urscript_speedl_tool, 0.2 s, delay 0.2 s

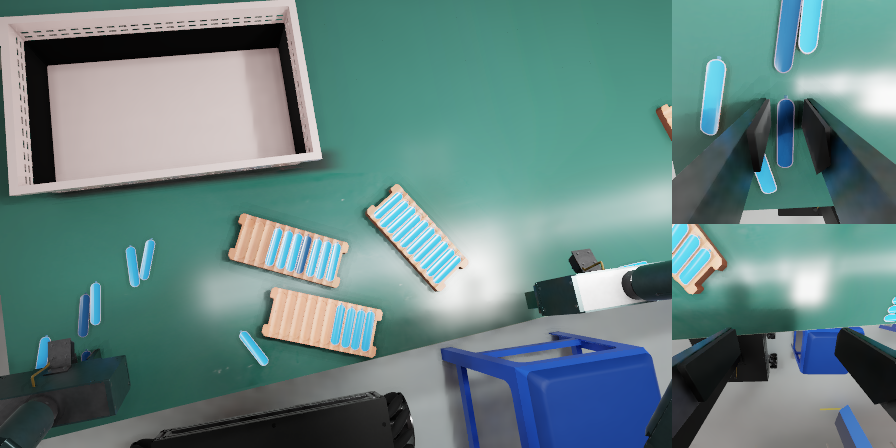R 428 681 43, 2 100 -2, 99 -2 15, 80. L -244 781 -49, -4 96 28, 99 -1 17, 25. Camera 797, 14 97 20, 99 -15 0

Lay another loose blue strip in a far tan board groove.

speedl(in_tool([0.000, 0.000, 0.000, 0.00, 0.00, 0.00]), a=5) # right
rq_move(0) # right
speedl(in_tool([-0.001, -0.007, -0.004, 0.00, 0.03, 0.01]), a=5) # left
rq_move(206) # left
